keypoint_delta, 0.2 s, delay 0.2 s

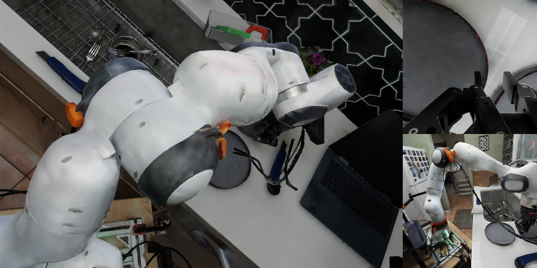R 517 810 348, 0 100 -2, -19 -2 -98, 32. Camera 856, 36 87 34, 92 -38 0

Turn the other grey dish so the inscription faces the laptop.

R500522500500500500502502509
